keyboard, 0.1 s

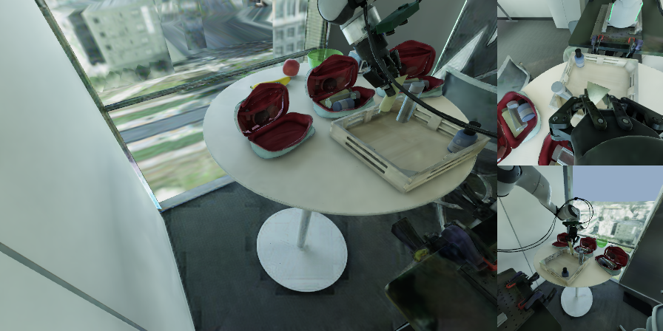R 387 349 635, 52 74 -43, -74 12 -67, 37. Camera 500, -5 70 71, 100 8 0

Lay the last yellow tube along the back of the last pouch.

> a11 r1 i3 e3 j1 x36
